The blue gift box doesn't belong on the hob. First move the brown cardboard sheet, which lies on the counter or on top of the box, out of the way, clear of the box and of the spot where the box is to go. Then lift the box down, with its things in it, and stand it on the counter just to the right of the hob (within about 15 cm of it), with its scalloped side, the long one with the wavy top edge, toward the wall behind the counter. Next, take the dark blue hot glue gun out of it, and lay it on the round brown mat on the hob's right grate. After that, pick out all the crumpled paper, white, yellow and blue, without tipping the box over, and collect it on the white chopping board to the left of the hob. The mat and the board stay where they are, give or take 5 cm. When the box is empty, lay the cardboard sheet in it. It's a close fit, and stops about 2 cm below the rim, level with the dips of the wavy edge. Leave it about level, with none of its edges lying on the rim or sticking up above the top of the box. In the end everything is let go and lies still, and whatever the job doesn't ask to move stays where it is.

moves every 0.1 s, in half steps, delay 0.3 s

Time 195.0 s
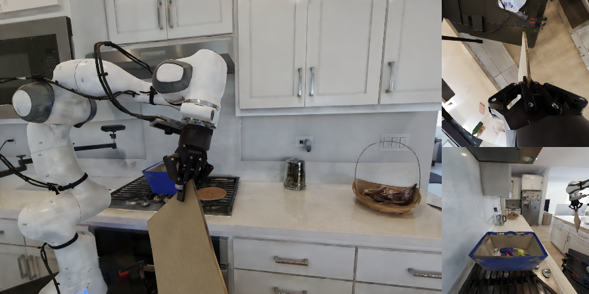C510 R474551363472592471568540562005e378494416

R503530369449508567495
R504538375449510567495
R504542379447510568495
R501558371459508556495
R499574362470506543495
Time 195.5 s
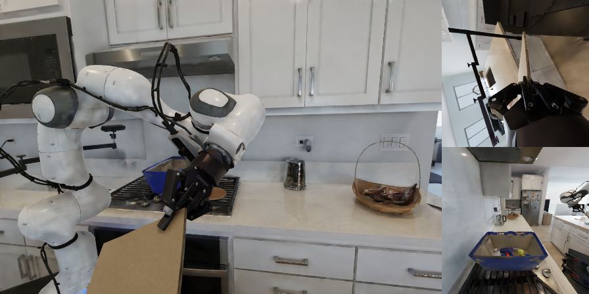C510 R470554338440558445544581537005e398497406

R494590353481506530495
R489600348485506522495
R491614347490504517495
R492626349491502515495
R493636353491502515495
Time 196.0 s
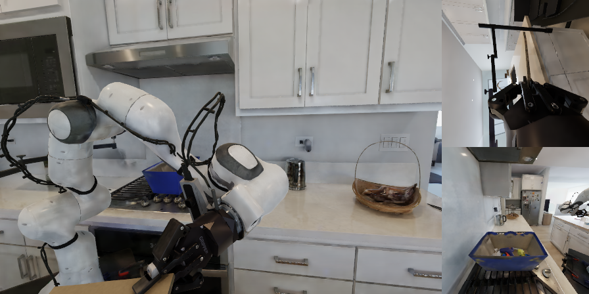C510 R467566313426523437519597514005e415506395

R495640355491502515495
R494644353492502517495
R494644351492502517495
R495642355491502515495
R496640358491502515495
